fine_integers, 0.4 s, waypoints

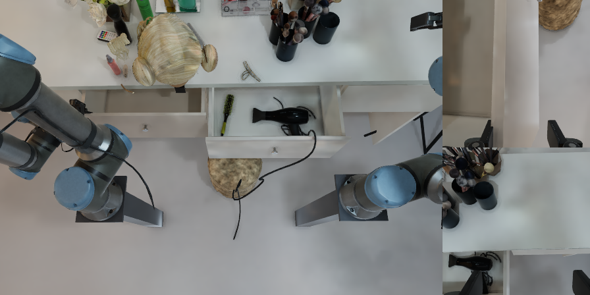R 377 -513 419, 45 -2 -89, -2 -100 2, 88. L 321 558 -54, 25 -27 -93, -96 0 -26, 55. Camera -160 16 1117, 30 1 -95, 0 -100 -1
37702,-51295,41859,30361,-199,7305,8760,32108,55821,-5403,21452,-22157,5870,5492

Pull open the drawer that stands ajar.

37703,-51295,41861,30361,-199,7306,8760,23592,55891,-4799,20339,-20786,4862,5497
